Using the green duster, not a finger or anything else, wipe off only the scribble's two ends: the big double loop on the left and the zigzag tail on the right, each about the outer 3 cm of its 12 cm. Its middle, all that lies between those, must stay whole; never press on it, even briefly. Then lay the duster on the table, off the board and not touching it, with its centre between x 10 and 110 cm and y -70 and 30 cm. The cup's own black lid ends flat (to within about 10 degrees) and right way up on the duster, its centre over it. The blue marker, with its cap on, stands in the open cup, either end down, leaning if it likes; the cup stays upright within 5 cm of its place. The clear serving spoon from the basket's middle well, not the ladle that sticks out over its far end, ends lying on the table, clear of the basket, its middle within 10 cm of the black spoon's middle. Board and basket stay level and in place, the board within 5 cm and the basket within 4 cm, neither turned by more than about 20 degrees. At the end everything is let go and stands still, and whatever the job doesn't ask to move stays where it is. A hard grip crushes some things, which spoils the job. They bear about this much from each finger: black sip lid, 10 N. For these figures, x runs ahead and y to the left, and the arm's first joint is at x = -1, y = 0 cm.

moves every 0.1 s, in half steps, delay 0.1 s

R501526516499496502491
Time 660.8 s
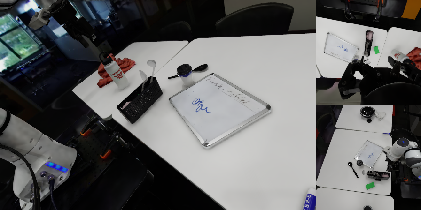C537 R420526409506599513421497562088e350425310

R502552531497492500491
R502574547497490500493
R503564542497490500500
R504568545497488500500
R507570550497488500500
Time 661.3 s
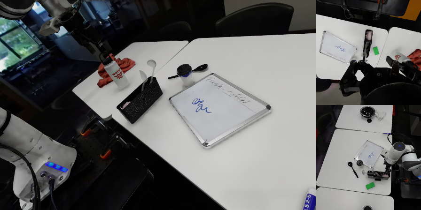C537 R419536414505599511419497559079e356423317

R510574557497486500500
R508556549497488500500
R512560551496488499500
R513564557496486499500
R513574562496484499500
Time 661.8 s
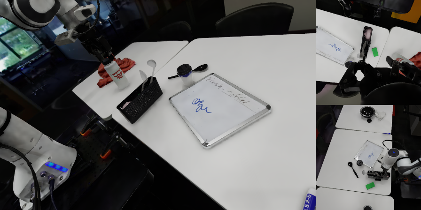C537 R420548421504600509416498555079e364422329

R512560551497488500500
R513564552497488500500
R514568555497486500500
R515576561497484500500
R512560551498486499500
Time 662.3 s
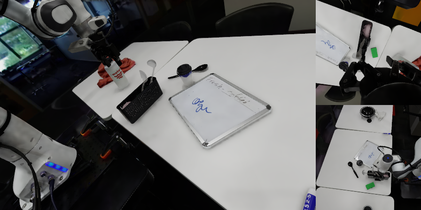C537 R420561428502600507413498550079e373424342

R512566554497486500500
R514570555497486500500
R515578561496486499500
R512562551498488499500
R513568552498488499500
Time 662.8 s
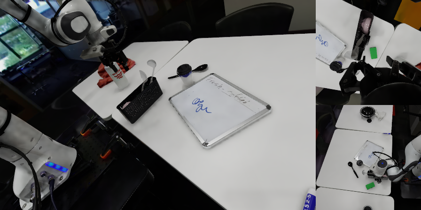C537 R421573436501600505410499544079e382430355

R515572554498488499500
R517580558498486499500
R514564548498488499500
R516570549498488499500
R517574550497488498500
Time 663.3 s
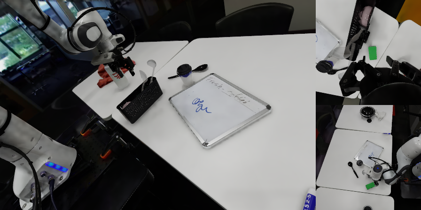C537 R421586442500600503408499539079e388438366

R520578553497486498500
R521566546498488499500
R520562537498490499500
R520556530498490499500
R518550523500490497500
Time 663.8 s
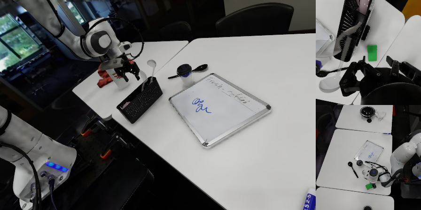C537 R421598448498600501406498534079e393446375

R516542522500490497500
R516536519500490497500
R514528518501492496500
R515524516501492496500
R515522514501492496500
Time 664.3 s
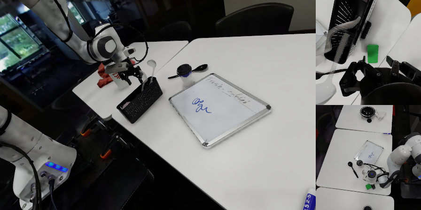C537 R422604449498600500405498532079e396451379

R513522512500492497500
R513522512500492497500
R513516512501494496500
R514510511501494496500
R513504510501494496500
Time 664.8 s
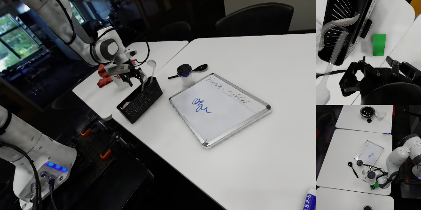C537 R422607450498600499405498530079e396454381

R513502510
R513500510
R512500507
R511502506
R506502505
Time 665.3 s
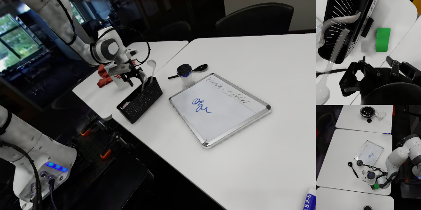C537 R423607451500600499404500528079e396454382

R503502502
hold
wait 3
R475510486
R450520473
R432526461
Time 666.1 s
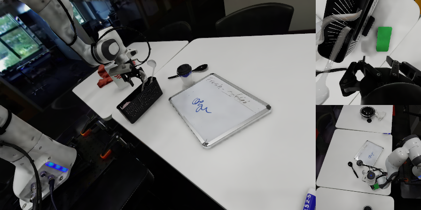C537 R422609451500600500404500527079e395455383

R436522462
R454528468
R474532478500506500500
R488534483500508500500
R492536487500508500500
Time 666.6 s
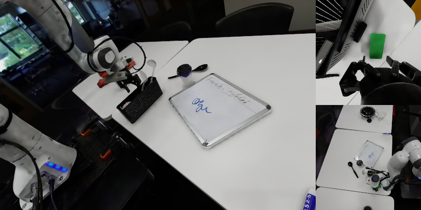C537 R414615447500600500403500525079e393456385

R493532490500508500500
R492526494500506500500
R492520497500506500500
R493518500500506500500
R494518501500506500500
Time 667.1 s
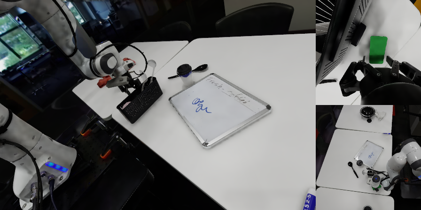C537 R413620445499600500403499525079e394460387

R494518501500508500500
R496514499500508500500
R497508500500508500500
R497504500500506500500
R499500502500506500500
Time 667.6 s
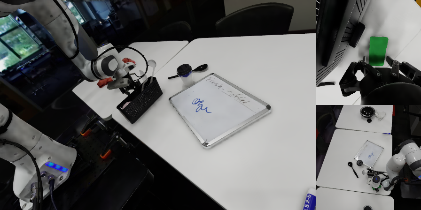C537 R413622445499600500403499526079e394461388

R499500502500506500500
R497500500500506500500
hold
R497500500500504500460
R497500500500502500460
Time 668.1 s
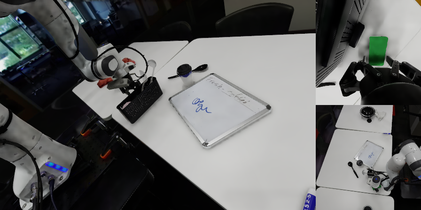C537 R413622445499600500404499528077e394462388

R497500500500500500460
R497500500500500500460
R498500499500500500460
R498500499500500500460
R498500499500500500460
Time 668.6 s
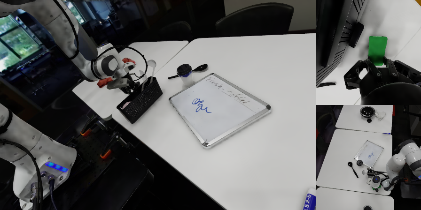C537 R412622445499600500404499528049e394461388

R498500499500500500460
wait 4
R495452496500502500490
R494404495500506500490
R486356489500514500490
R476322479497522500490
R473354472496518502490
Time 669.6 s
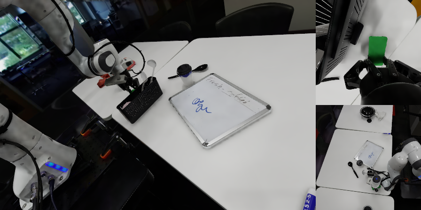C537 R413611448501600502406500533049e391454383

R486360445495524504490
R500370420496532505490
R525398404496532505490
R541418396496528505490
R552440394496524505490
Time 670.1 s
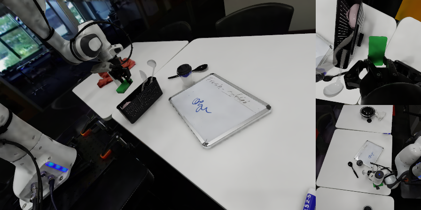C537 R415591439501600501412500548049e386439370

R539458414496518505490
R541470418499516504490
R541476421499514504490
R551478416499514504490
R543478430500510503490
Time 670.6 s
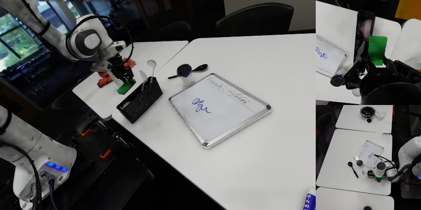C537 R424588425501600500420501559049e387434362

R547478430502510504490
R548478429502510504490
R555478423503512502490
R545480434503510502490
R549484437503510502490
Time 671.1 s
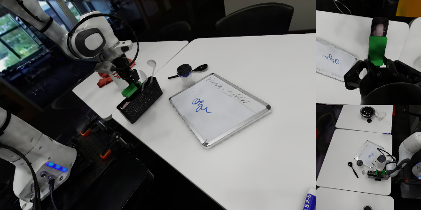C537 R435587413500600499426501567049e389433357

R555486439503512502490
R565490436503514502490
R554490448503510502490
R561498455503510502490
R568506466503512502490
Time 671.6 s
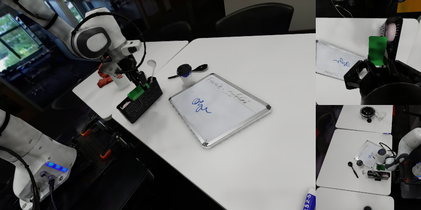C537 R445587403500600499433501574049e393433354

R583514469504514501490
R574516478503510502490
R578528486503510502490
R582536497503512502490
R592542501503514502490
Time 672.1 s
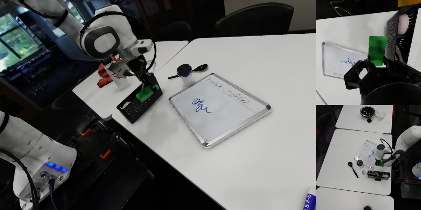C537 R458590398500600500441500581049e398436355

R578536503503510502490
R581540505502510504490
R584542508502510504490
R590544510502512504490
R576538509504510505490
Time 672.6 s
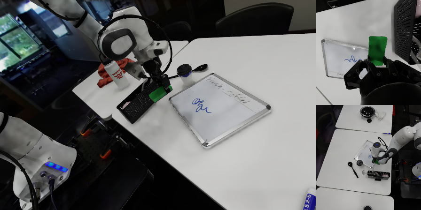C537 R472596398502600500449500586049e407444359

R577540507502512507490
R580540507502514507490
R583540509502514507490
R573536509502512507490
R561540508502512507490
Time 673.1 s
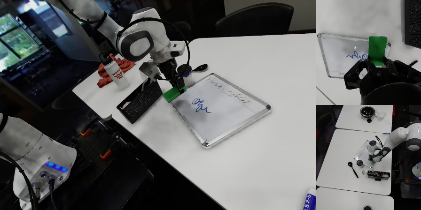C537 R486603399502600501456500590049e415453362

R548540509502512507490
R538538509502512507490
R531534508502512507490
R527526508502510507490
R524520505502510507490
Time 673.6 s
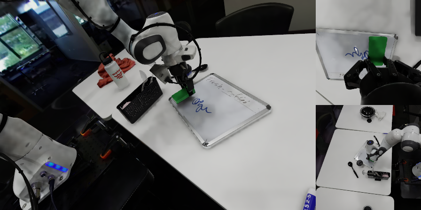C537 R493610400502600501461500592049e420460364

R521516506502508507490
R518514503502508507490
R518514503502508507490
R516514502502508507490
R512508501502506507490
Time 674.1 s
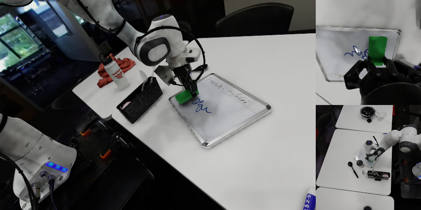C537 R496613400502600500464500593049e422464366

R509504502502504507490
R504500501502504507490
R503498502502504507490
R502498501502504507490
R502498501502502507490
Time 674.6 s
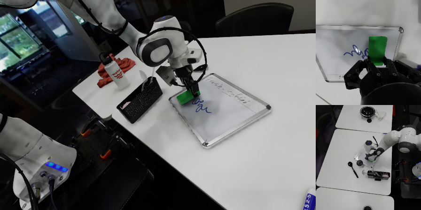C537 R497614400502600500465500594049e423465366

R502498501504502505490
hold
hold
R498500503
R498500503
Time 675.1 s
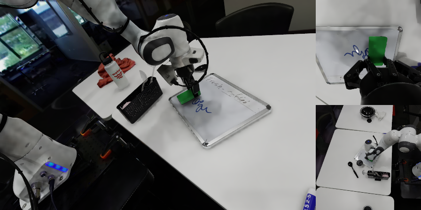C537 R497614400499600501467498594049e424465365

R498500503
hold
hold
hold
hold
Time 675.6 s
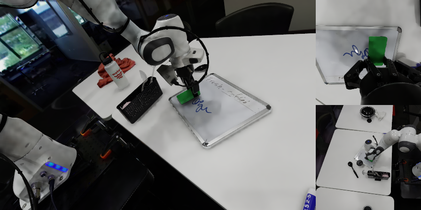C537 R497614400499600502466498594049e424466365

hold
R503514490500502500490
R504528481500504500490
R503540482
R504546488
R507544498
R508540506
R508530506
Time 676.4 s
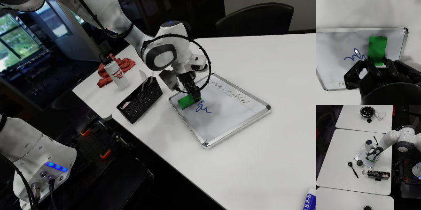C537 R496619397497600502468498595049e426469365

R506530505
R502530511
R498530519
R495530526
R492530531
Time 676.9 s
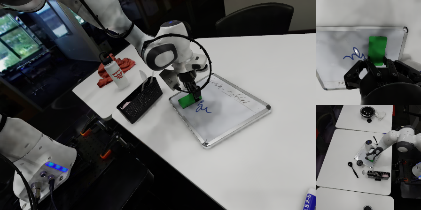C537 R497619399498600502467497594049e426469365

R488530533
R485530534
R484530535
R481530536
R483504530498506499490
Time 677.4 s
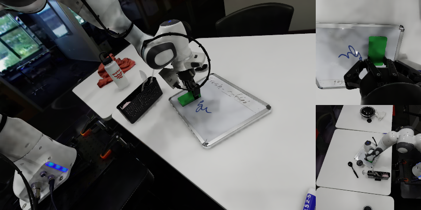C537 R496619403498600503465497594049e425469366

R484476521498506499490
R497462488496506499490
R509450454496506499490
R508454449496506499490
R509462427496506499490
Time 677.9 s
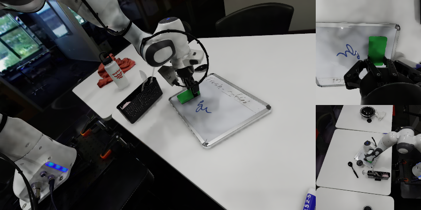C537 R498616403499600503467497594049e425468366

R509476414496502499490
R511484401493500500490
R506486422
R509486422
R510484420
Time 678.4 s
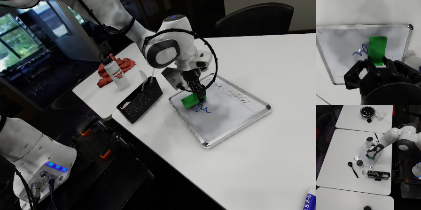C537 R502615389499600502469498595049e427466361

R514484408494498498490
R509484427
R510486423495498496490
R511486421495498496490
R515488409494498495490
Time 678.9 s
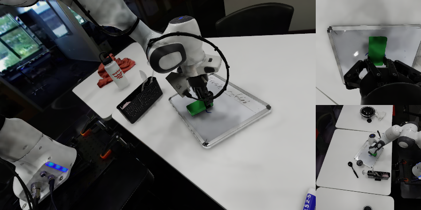C537 R506615376498600501469499595049e429466356

R510502430494498495490
R504518458495498496490
R498530483495496496490
R495540496496496495490
R499542502496496495490
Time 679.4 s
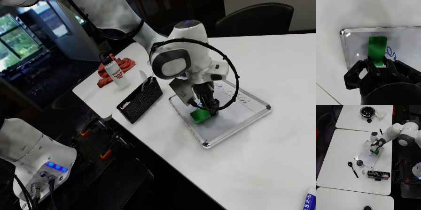C537 R507618368498600500469500595049e431467352

R503538500496496495490
R506530499496498495490
R506528499496498495490
R508528489496498495490
R513528480496498495490
R516528469496498495490
R518528459496498495490
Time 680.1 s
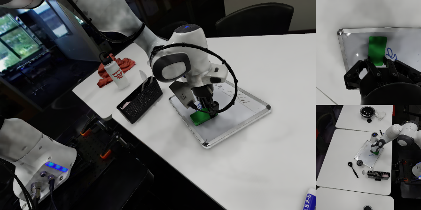C537 R507619368498600500469500595049e432468352

R518530453496498495490
R514530455
R510530460
R509530464
R508530466
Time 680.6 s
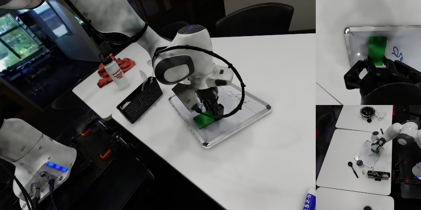C537 R510619363499600500469500595049e433468350

R507530468
R504530468
R503530472
R502530477
R500530480
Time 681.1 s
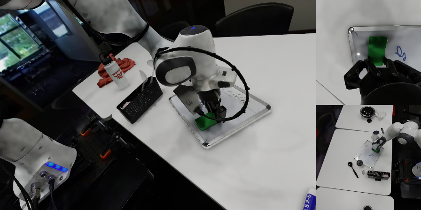C537 R511619360499600500469500595049e433468349

R500530483494496498490
R500530483494496498490
R500528483
R499528484
R499528484
R485486486497496498490
R472444491497494498490
R443442500497490498490
R417444511497488498490
R397454518497486498490
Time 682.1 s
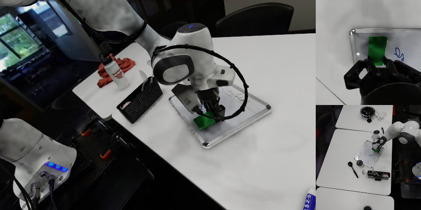C537 R507616360499600500466499594049e431465348

R409466515497488498490
R406474515495486496490
R405478514496486495490
R398478516498484496490
R416478512498488496490
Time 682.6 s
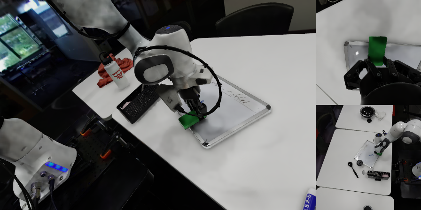C537 R492614365498600500460499592049e426457350

R414476511498488496490
R413476513499486494490
R402476517499484494490
R419478512498488496490
R415478514498488496490
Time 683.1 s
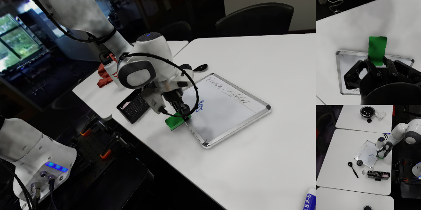C537 R477614369497600500453498588049e422453351

R412480514499486494490
R408480516499486494490
R422482511499488494490
R441496506499490494490
R462508501499494494490
